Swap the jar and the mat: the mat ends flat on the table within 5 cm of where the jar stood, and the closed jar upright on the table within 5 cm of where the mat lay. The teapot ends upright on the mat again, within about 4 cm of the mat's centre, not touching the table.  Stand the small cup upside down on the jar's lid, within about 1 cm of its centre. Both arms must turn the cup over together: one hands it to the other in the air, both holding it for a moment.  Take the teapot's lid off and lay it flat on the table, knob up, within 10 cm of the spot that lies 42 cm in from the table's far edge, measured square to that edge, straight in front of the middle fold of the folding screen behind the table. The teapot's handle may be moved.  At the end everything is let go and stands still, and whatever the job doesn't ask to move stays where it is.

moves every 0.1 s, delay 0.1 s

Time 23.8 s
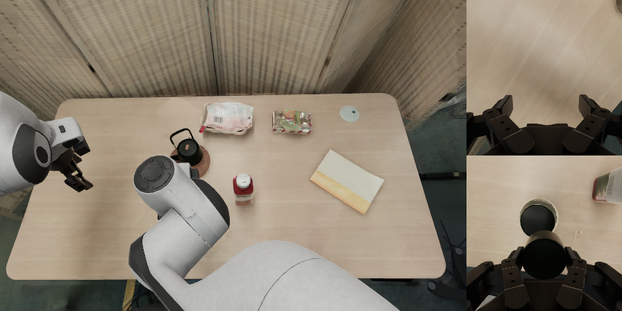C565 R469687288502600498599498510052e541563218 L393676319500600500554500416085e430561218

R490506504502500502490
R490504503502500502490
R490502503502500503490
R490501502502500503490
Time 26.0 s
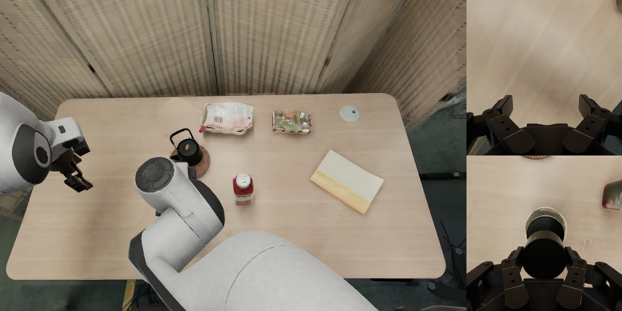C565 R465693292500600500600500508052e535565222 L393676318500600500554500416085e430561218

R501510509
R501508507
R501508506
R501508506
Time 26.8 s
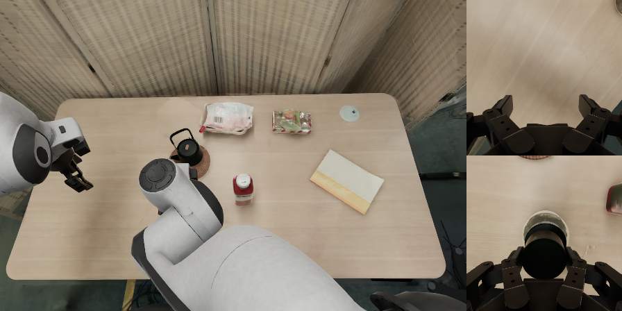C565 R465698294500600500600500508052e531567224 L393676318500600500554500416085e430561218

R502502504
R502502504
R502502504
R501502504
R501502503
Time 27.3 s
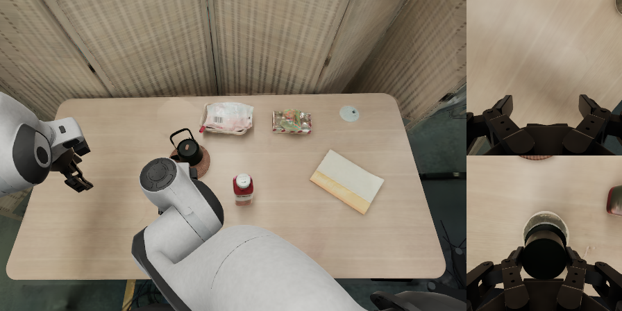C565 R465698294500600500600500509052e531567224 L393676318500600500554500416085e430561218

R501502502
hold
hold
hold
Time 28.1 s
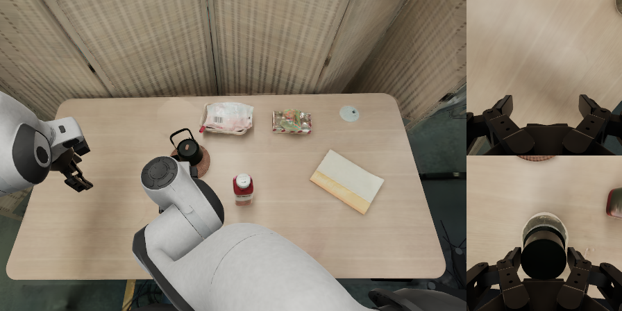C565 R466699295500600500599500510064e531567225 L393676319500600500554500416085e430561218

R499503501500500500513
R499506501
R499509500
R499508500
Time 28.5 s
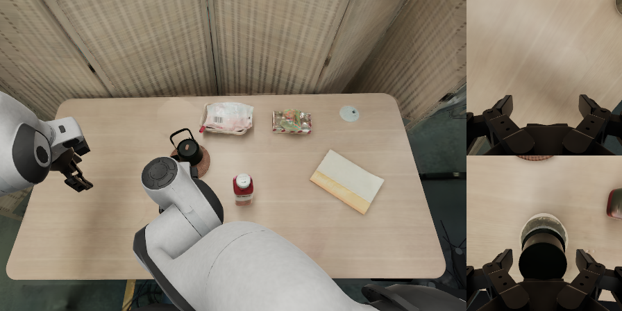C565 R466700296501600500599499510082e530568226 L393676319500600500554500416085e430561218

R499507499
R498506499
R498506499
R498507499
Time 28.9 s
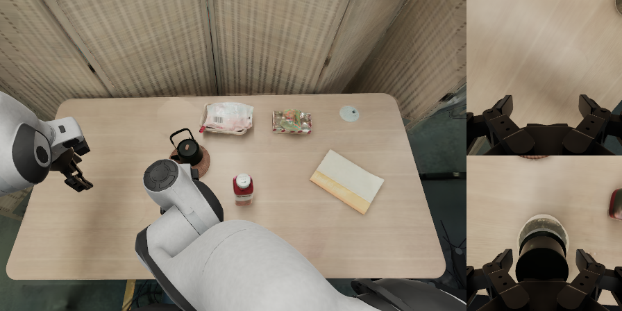C565 R466703296501600500599499510082e528569227 L393676319500600500554500416085e430561218

R498507499
R499504499
R499501499
R499499499
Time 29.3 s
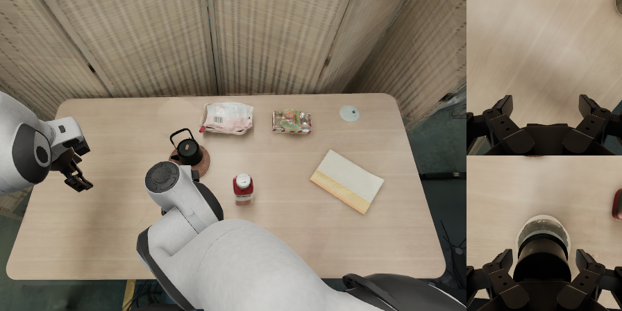C565 R466706296501600500599499510082e526570228 L393676319500600500554500416085e430561218

R498497499
R498497498
R498497498
R499498498
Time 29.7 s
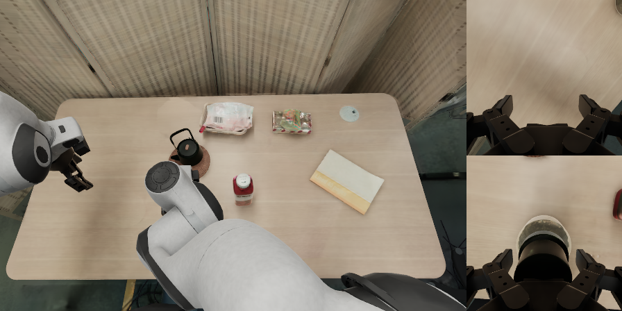C565 R466706296501600500599499510082e526570228 L393676319500600500554500416085e430561218

R500498499
R501498499
R501498499
R501498499
R501498499
R501498499
R501499499
R502499498
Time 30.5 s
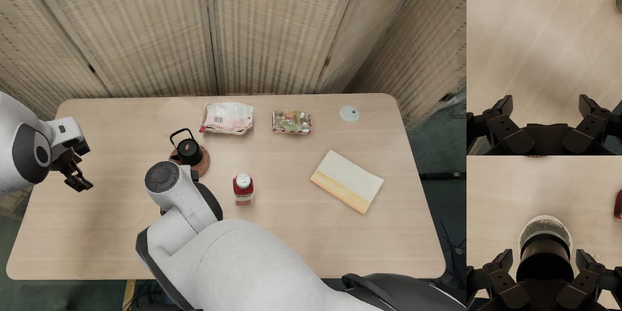C565 R465705296500600500600500510082e526570228 L393676319500600500554500416085e430561218

R502500498
R502500498
R502501498
R502501498
R502500498
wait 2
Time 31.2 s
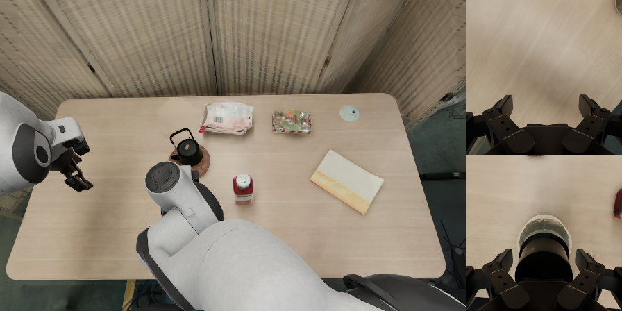C565 R466705295500600500600500510082e527570228 L393676319500600500554500416085e430561218

hold
hold
hold
hold
R500501501500500500460
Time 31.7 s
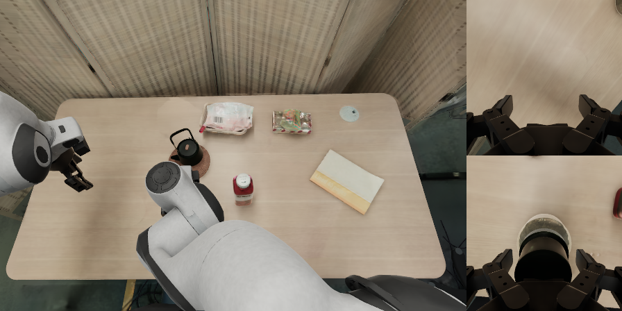C565 R466705295500600500600500510082e527570228 L393676319500600500554500416085e430561218

R500501501500500500460
R500501501500500500460
R499501500500500500460
R499501500500500500460
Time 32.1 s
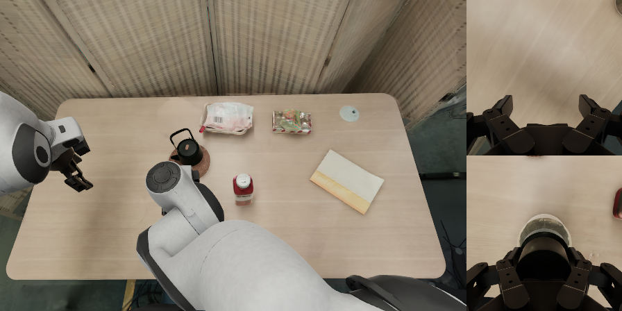C565 R466705295500600500600500510061e527570228 L393676319500600500554500416085e430561218

R499501500500500500460
R499501500500500500460
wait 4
R499488500
R499475500
R499460500
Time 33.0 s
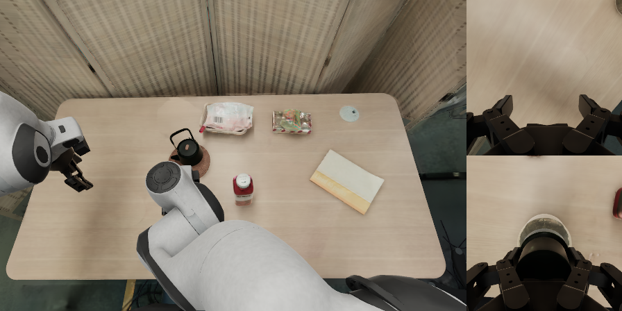C565 R466705295500600500599500510061e528569227 L393676319500600500554500416085e430561218

R500446501
R500437502
R502447503
R503447504
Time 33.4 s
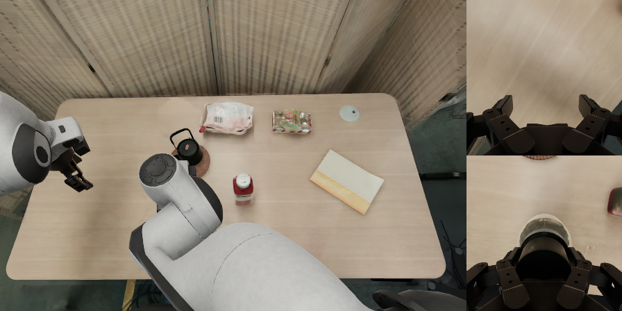C565 R465694294499600499599501511061e533567224 L393676319500600500554500416085e430561218

R504449503502501498490
R504445504502502498490
R503454504502502498490
R505451504502502498490
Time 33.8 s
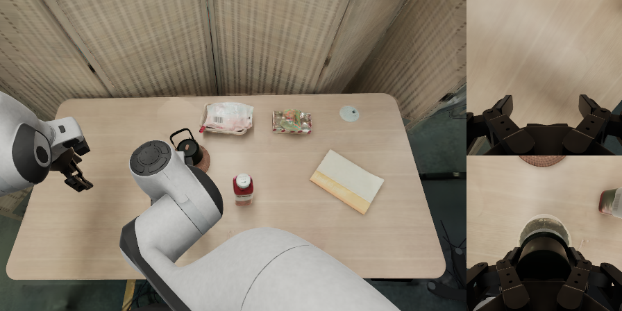C565 R465682294498600499599502512061e539564220 L393676319500600500554500416085e430561218

R508449504502502497490
R510445504502502497490
R509453504502502497490
R514452504502502498490 L505501505
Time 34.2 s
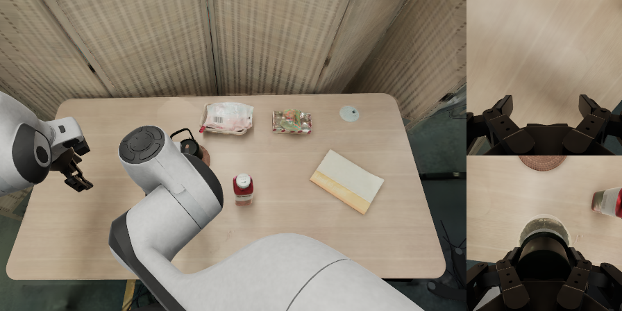C565 R465670294498600498599502512061e544562217 L393676319500600500554500416085e430561218

R521452503502503498490 L510502510
R526450503502503497490 L515503514
R523457503502502497490 L513503514
R531463502502502498490 L519506520
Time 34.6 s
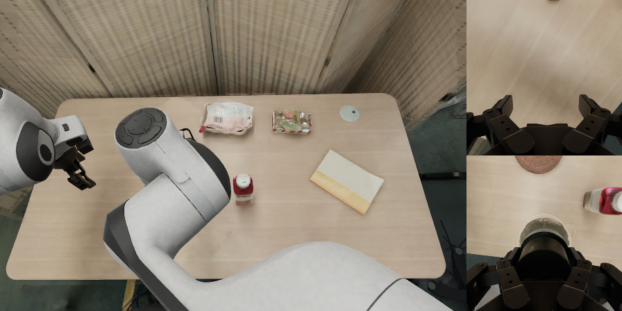C565 R469659294498600498599502512061e550561213 L396676320501600500552500415085e430561219

R538469501502501498490 L525507526
R547472501502501497490 L531509532
R541479500502501498490 L525508528
R545484498 L526509530
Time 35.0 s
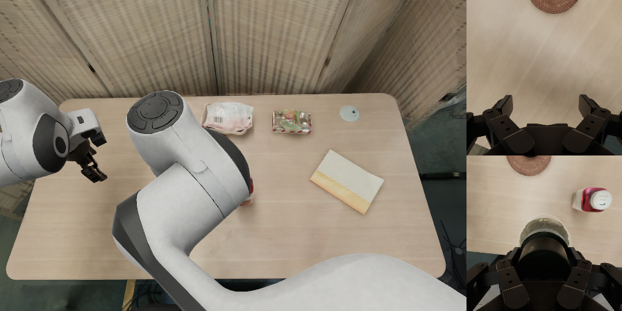C565 R478652295499600499599501510061e556561209 L403677326501600499552499415085e429562223

R548489497 L525509532
R554492496 L528509535
R546493496 L523508531
R548492496 L524509532501498502500
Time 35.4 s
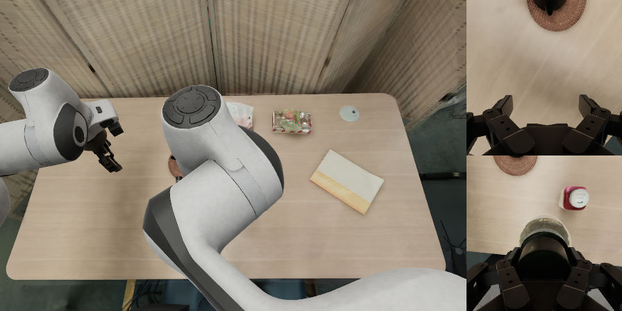C565 R489650295499600499600501510061e563561205 L411679334502600499552498415085e428563229

R549492495 L524510533501498503500
R554492495 L527510536501499503500
R545492496 L522509531502499503500
R546492495 L523509533502498502500
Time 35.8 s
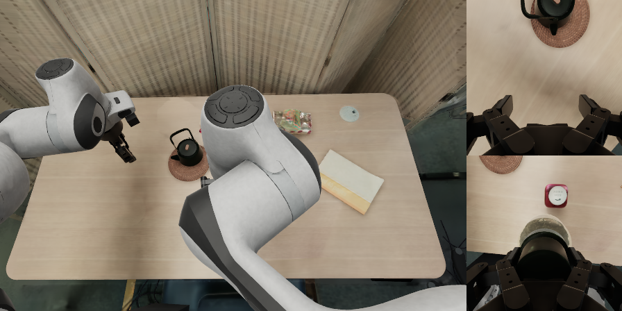C565 R501650295499600499600501510061e569562200 L419681341502600499552498415085e428565236

R548493495 L524509534502498502500
R553493495 L527509537502498502500
R544494496 L522508532501498502500
R539493496 L525509533
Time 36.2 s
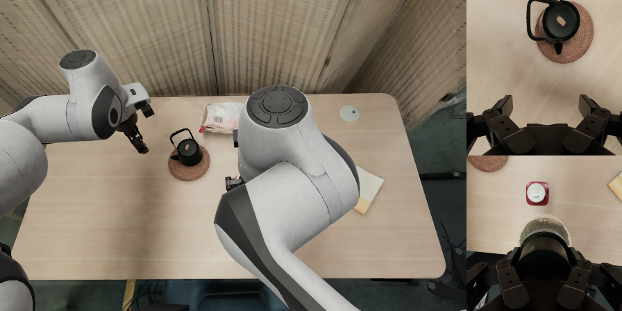C565 R514650295499600499600501510061e574563195 L427683349502600499552498415085e427567243

R534493496 L526509534
R533494497 L530509537
R527494498 L523507529
R520494498 L523510530
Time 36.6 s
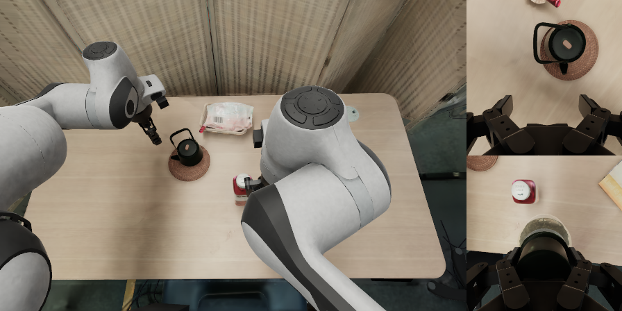C565 R521650294498600499600502510061e578565191 L434685356502600500552499415085e427570249

R513494498 L521511529
R509495499 L521511528
R509495500 L519511527
R508495500 L515509522
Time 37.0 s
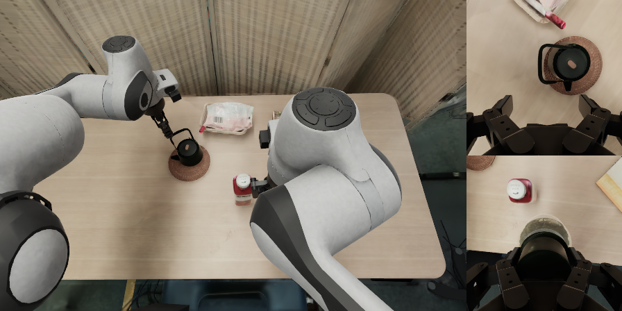C565 R524650294498600499600502510061e579566189 L442688364502600499552499415085e428575257

R507495500 L510510518
R504495500 L506510514
R502497500 L503510511
L502509510
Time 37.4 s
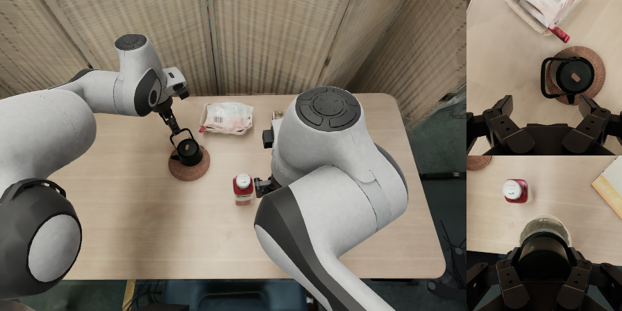C565 R526648294500600500599500510061e580566188 L446691368502600499552498415085e429578261

L502509510
R498500500 L502508510502498502500
L502508510502498502500
L502507510502498502500
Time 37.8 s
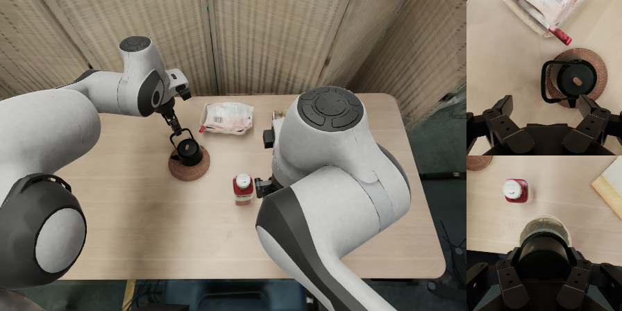C565 R526648294499600500599500511061e581566188 L447694369502600498552497415085e429580264

L501505510502498502500
L500503509503498502500
L499501508503498502500
L498500508503498502500
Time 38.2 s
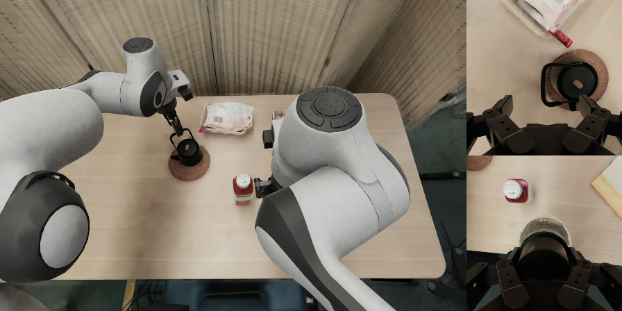C565 R526648294500600500600500510061e581566188 L448695369501600497552497415085e429581265

L498500508503499502500
L498500508503499502500
L499500507
L500501504
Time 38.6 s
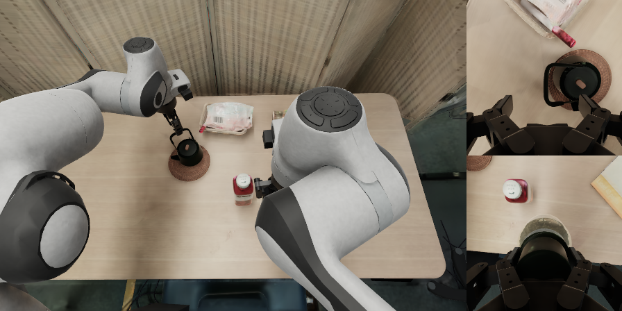C565 R526648294500600500600500510061e581566188 L447695370500600499553499415085e429581265

L501501502
hold
hold
hold
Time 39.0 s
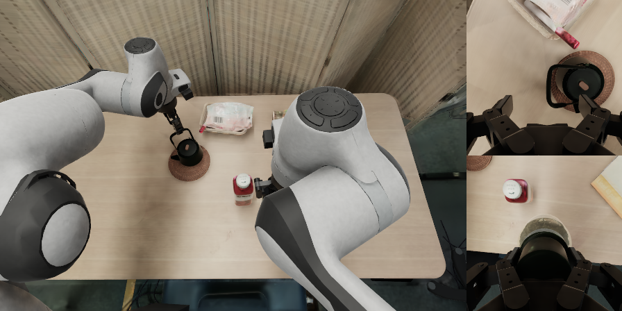C565 R526648294500600500600500510061e581566188 L447696371499600500553500415085e429581265

hold
L501509499500501500460
L501517498500503500460
L502519498500503499460
L501521497499502499461
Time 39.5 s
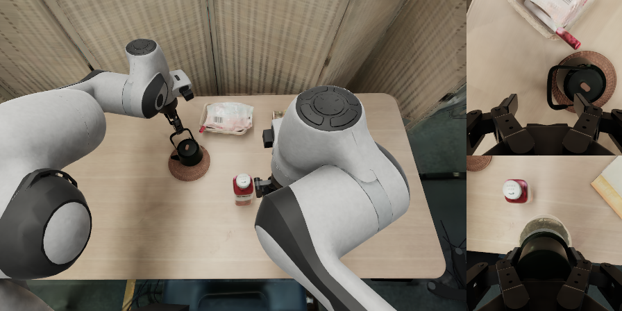C565 R526648294500600500600500510061e580566188 L447697372499600500553501415073e429581266

L500519497499502499471
L500516497500502500480
L499510498500502500488
L499508498
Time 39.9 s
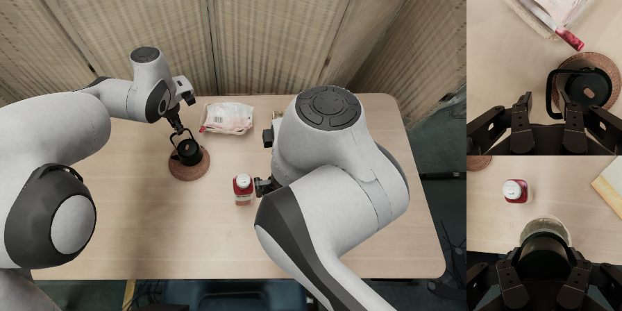C565 R526648294500600500600500510061e580566189 L448703372500600500552500415036e429584268

L498508497
L498508498
L498510497
L498510497
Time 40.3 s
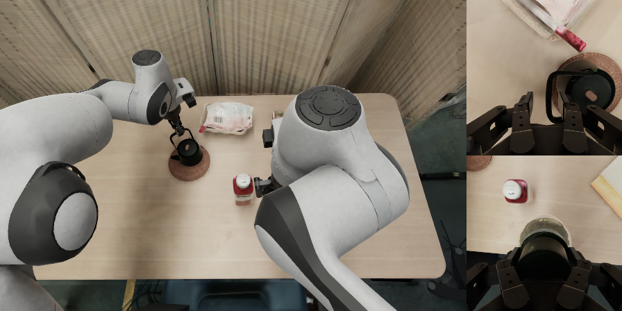C565 R526648294500600500600500510061e580566189 L448706372500600500552500414034e429585269

L497508497
L497505497
L497502498
L497500498
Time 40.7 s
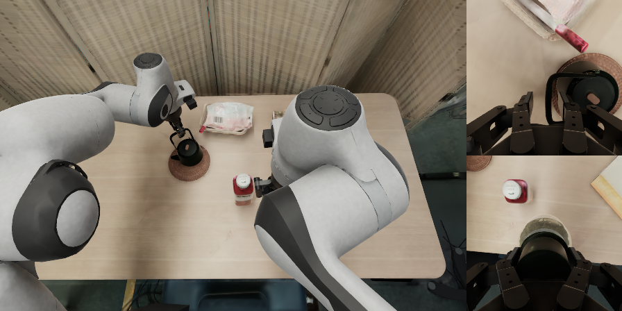C565 R526648294500600500600500510061e580566189 L449708372500600500552499414034e429586270

L497500498
L497500498
L497499497
L498499497
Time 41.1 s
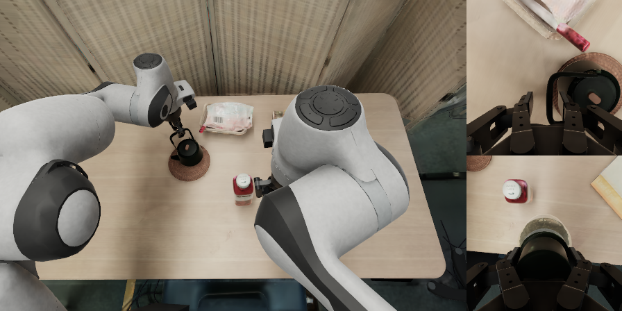C565 R526648294500600500600500510061e580566189 L448708372500600500552500414034e429586270

L499499497
L499499497
L500498497
L499498498
L499497498
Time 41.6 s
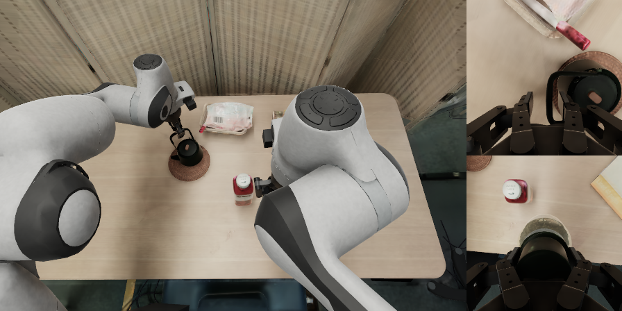C565 R526648294500600500600500510061e580566189 L448709371500600500551500414034e429586270

L500497498
L500498499
hold
hold
